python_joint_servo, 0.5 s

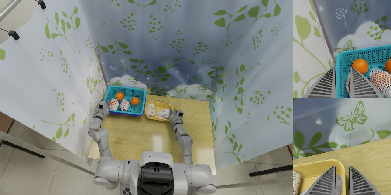R joints -66 -4 -4 -125 31 -47 -24, 575 -171 79, 84 5 -53, -10 -96 -25, 32. L joints 61 -2 -24 -140 34 55 -51, 550 394 213, 89 3 -45, -6 -98 -20, 34. Camera -88 44 1333, 52 2 -85, 6 -100 2
right.servo_j([-1.151, -0.063, -0.077, -2.189, 0.537, -0.817, -0.418])
right.gripper.move(0.032)
left.servo_j([1.067, -0.034, -0.417, -2.451, 0.596, 0.953, -0.886])
left.gripper.move(0.034)

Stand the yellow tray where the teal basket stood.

right.servo_j([-1.149, -0.061, -0.085, -2.153, 0.529, -0.795, -0.411])
right.gripper.move(0.031)
left.gripper.move(0.035)
